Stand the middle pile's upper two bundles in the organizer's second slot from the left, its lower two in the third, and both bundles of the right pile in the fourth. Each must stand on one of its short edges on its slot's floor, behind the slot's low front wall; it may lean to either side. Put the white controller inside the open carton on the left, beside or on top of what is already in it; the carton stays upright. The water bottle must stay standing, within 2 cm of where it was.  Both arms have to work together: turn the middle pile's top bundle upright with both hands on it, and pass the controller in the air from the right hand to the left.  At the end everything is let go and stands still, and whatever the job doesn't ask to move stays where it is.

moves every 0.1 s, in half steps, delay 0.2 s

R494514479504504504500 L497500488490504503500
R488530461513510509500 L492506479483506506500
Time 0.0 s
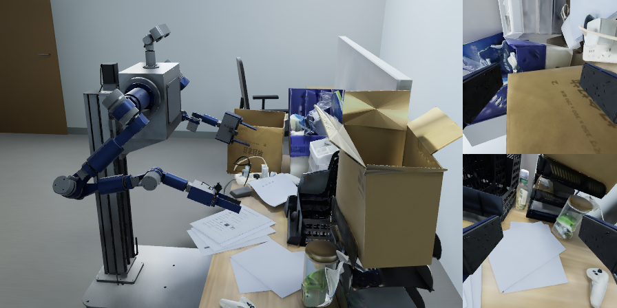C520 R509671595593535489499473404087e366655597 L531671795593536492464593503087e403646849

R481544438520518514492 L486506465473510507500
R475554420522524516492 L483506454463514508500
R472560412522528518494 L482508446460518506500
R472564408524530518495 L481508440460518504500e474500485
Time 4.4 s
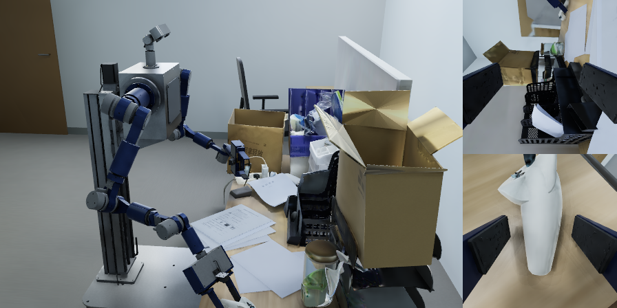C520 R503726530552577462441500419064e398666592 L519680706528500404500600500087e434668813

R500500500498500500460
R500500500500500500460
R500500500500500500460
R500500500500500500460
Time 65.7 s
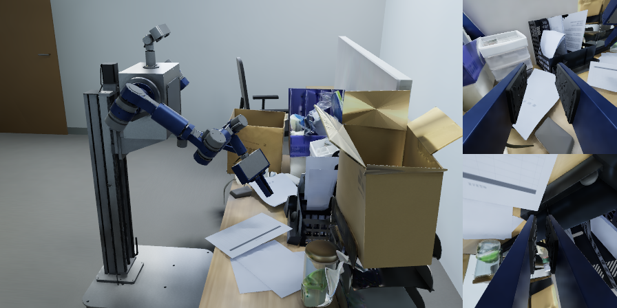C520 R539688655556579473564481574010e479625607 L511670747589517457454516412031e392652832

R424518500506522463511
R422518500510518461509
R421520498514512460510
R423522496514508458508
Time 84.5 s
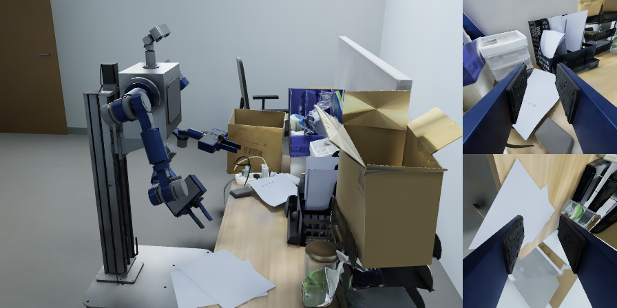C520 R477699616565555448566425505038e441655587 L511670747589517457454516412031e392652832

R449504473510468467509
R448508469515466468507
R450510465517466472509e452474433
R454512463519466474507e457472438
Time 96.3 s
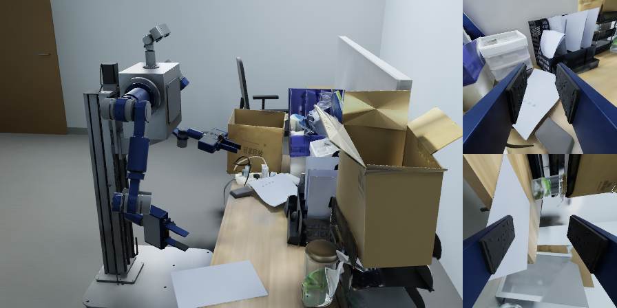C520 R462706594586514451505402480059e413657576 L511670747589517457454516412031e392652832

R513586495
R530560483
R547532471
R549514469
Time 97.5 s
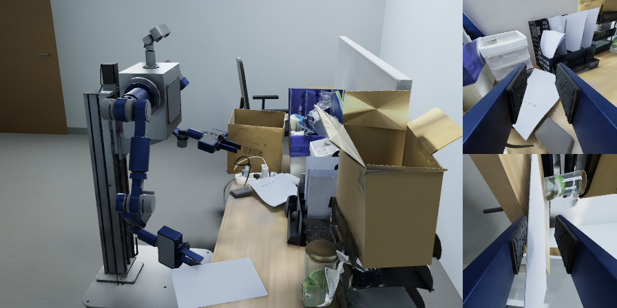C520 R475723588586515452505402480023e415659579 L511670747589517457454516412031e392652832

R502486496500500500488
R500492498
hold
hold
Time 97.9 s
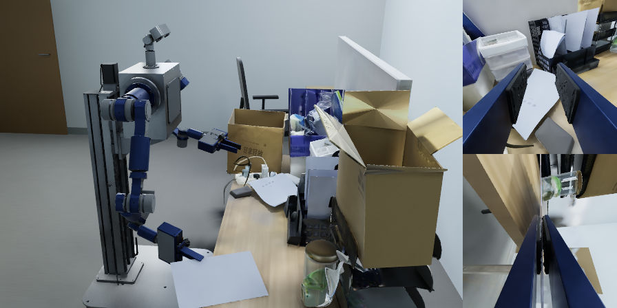C520 R475719587586515452505402479001e416657576 L511670747589517457454516412031e392652832

hold
R504476502494498503499
R508452501490494505499
R515428508485490508499
R522412518477488513499
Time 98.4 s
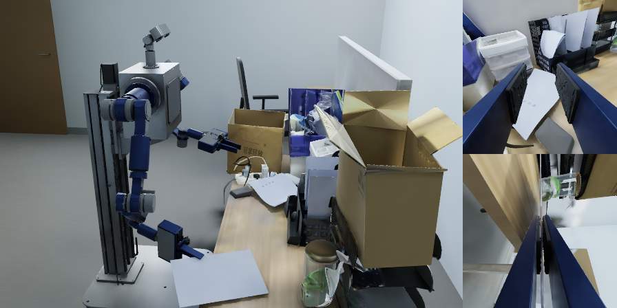C520 R476716587587515452507402482002e417655574 L511670747589517457454516412031e392652832

R528416531473484515499
R533422543471480515499
R536432550469478515499e522478482
R536440554467478516499e521482486
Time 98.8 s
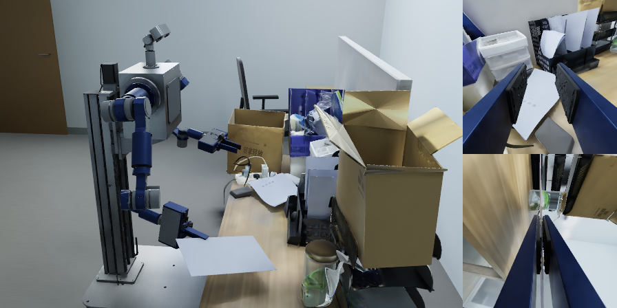C520 R481698593590516459519402503002e423649566 L511670747589517457454516412031e392652832

R536444556468478518499
R539446558470476517499
R539448560472472517499
R539448560472470517499
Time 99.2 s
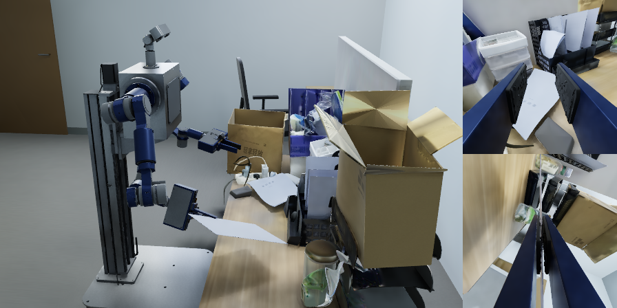C520 R489685605594519471528409531002e430644563 L511670747589517457454516412031e392652832

R539446558472468517499
R541446558472468517499e536456480
R544446558474468517499e538452484
R546446557473468515499
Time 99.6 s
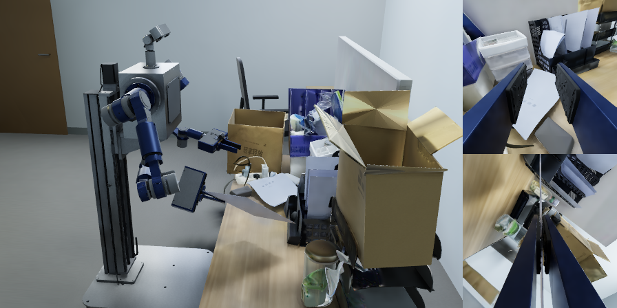C520 R497674618595528488530424558002e440637560 L511670747589517457454516412031e392652832

R554446556471470511499
R562448556469474507499
R570450549464478504499
R573450544464482502499
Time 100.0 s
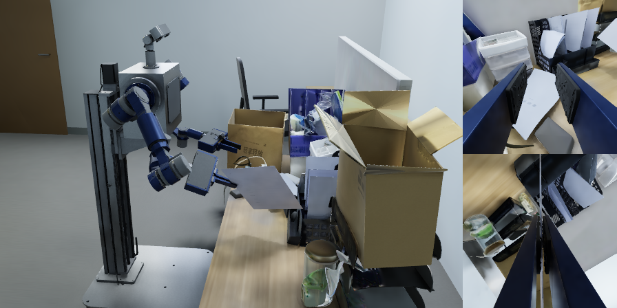C520 R508663630593538502521444580002e451626559 L511670747589517457454516412031e392652832

R580450534462488502499
R583450523458492503499
R592452514460494504499
R599454507462496504499
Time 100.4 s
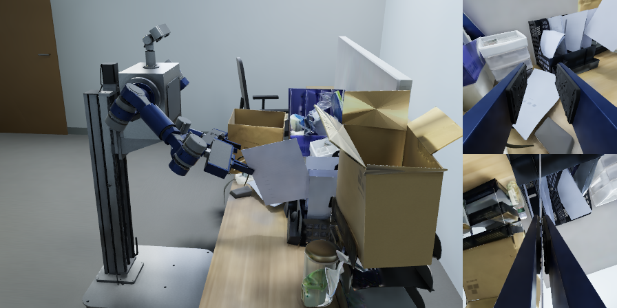C520 R524653638591542502511471595002e466615566 L511670747589517457454516412031e392652832

R611462500470498505499
R618470497481500506499
R612490494493500511499e509488511
R604510491500500514499e505502508
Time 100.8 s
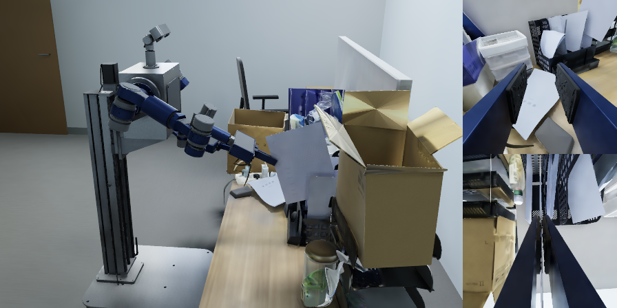C520 R547645639589545493509497600002e475604573 L511670747589517457454516412031e392652832

R585534489504500516499
R569550488506500519499
R555578490508500521499
R547602489510500521499
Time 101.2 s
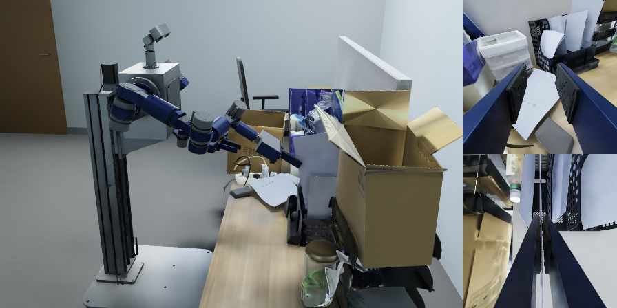C520 R568649636584554493509499600002e476603576 L511670747589517457454516412031e392652832

R533604492508500519499
R523598493508500515499
R516572496507500509499e496538515
R510550497505500506499e495530511
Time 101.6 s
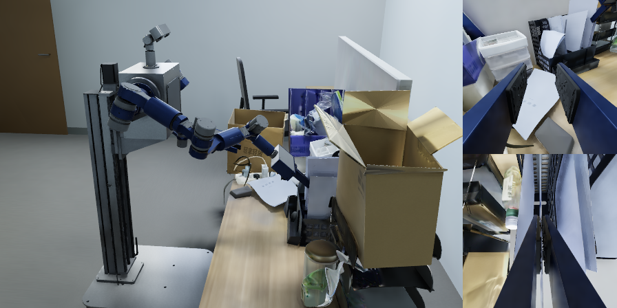C520 R577669634575567497509495599002e477609579 L511670747589517457454516412031e392652832

R506536499502500504499
R504526500502500504499
R502512502
hold
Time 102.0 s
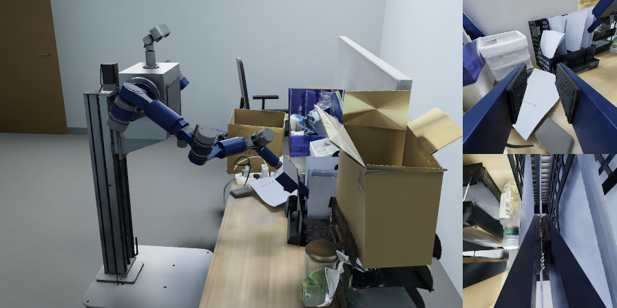C520 R579680633571570499509492599002e476614582 L511670747589517457454516412031e392652832

hold
hold
hold
R500500500500500500514
R500500500500500500508
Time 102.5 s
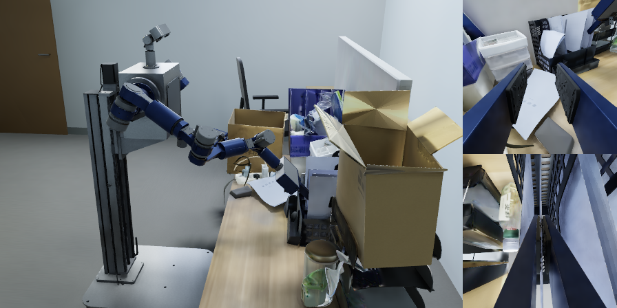C520 R580681633571570499510492599002e476614582 L511670747589517457454516412031e392652832

hold
hold
hold
hold
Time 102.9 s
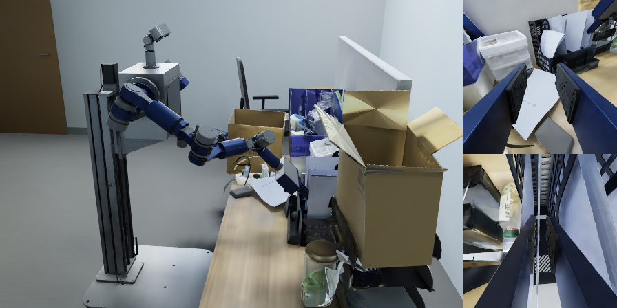C520 R580681633571570499510492599009e476614582 L511670747589517457454516412031e392652832

hold
R478496502
R458492503
R434490503
R416486503
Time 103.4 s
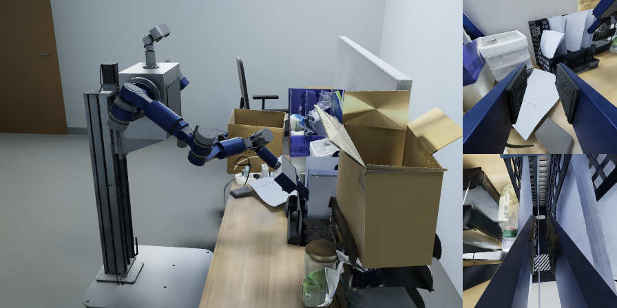C520 R576680635571570500509491599009e475614580 L511670747589517457454516412031e392652832

R404486502498498500505
R396486501498500500505
R400486501500500500512
R406486502500500500510e475512475
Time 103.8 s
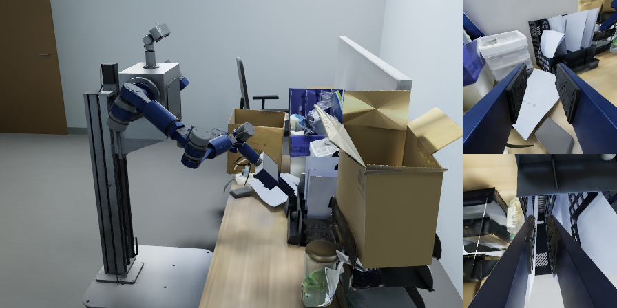C520 R557677636571570500509491599013e471614573 L511670747589517457454516412031e392652832

R426490500498500500513e480516484
R444494502500500500511
R472496501
R494500499
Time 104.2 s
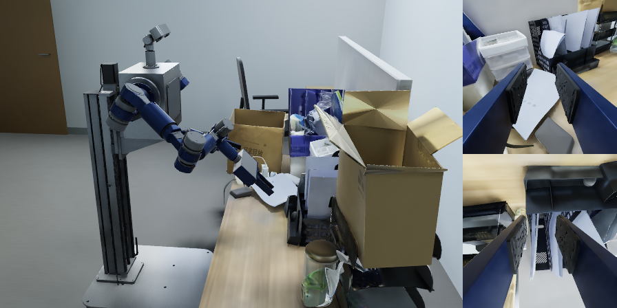C520 R539674637571570500509492599032e467615568 L511670747589517457454516412031e392652832

hold
hold
hold
hold
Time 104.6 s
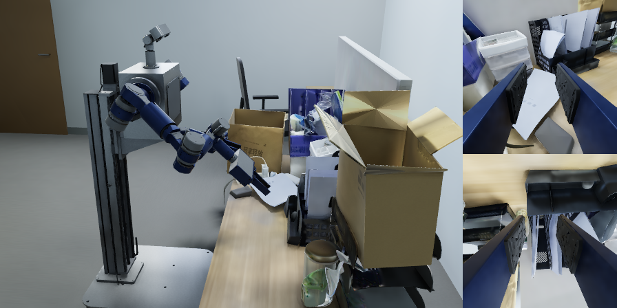C520 R537674637571570500509492599034e466615567 L511670747589517457454516412031e392652832

hold
hold
hold
hold
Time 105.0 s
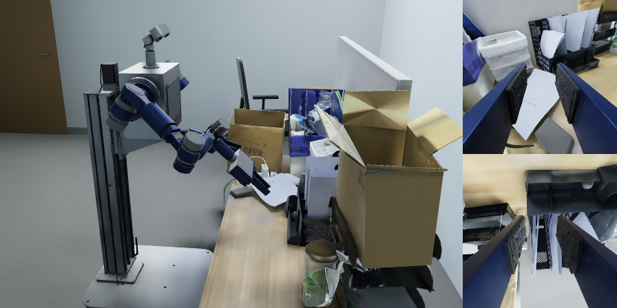C520 R537674637571570500509491599034e466615567 L511670747589517457454516412031e392652832

hold
hold
hold
hold
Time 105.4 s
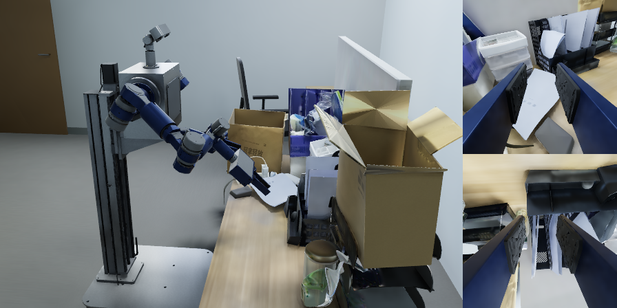C520 R537674637571570500509491599034e466615567 L511670747589517457454516412031e392652832

hold
hold
hold
hold
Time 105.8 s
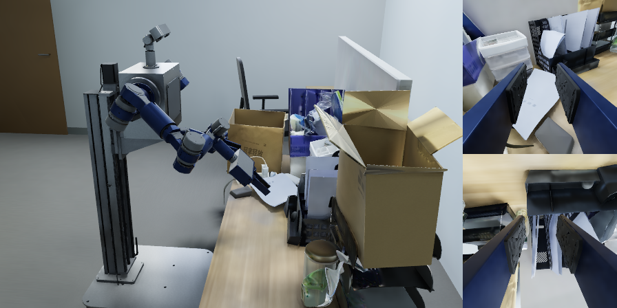C520 R537674637571570500509491599034e466615567 L511670747589517457454516412031e392652832

done
